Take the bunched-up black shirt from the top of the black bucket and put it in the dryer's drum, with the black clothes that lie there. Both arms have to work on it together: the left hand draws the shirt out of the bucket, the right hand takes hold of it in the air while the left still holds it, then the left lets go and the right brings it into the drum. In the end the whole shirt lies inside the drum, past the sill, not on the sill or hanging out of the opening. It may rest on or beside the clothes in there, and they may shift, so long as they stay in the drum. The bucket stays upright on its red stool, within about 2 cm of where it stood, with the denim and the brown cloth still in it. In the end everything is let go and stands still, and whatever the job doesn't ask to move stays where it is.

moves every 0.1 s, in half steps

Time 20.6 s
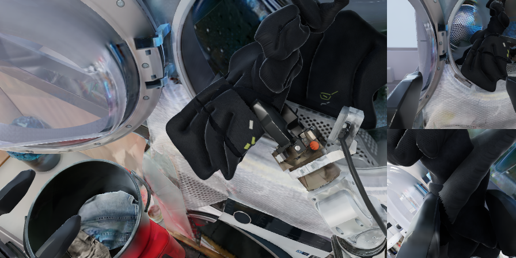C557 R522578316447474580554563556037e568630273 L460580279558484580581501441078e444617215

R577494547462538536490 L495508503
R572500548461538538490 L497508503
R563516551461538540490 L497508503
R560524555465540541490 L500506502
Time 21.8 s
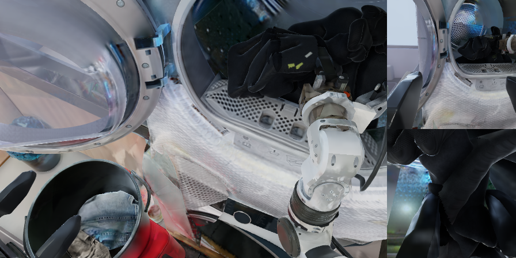C557 R549587340513514598504599486037e546624280 L460581279558485580581499441078e444617215

R558550564468536510490
R556548564471532509490
R550540562476524504490
R552542563476520504490
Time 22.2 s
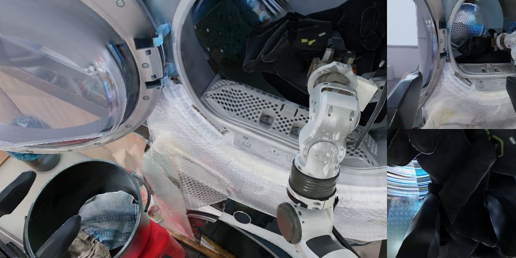C557 R558588351527521594496598479037e545617283 L460581279558485580581499441078e444617215

R551546565479516503490e511464515
R551548565479512503490
R547550559479508501490
R540550554480504499490
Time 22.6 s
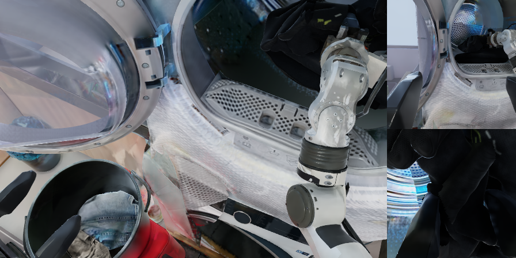C557 R567588362534523591494597478037e547609286 L460581279558485580581499441078e444617215

R530548545481504501490
R521542540484502500490
R506534524486500498490
R497530512488498499490
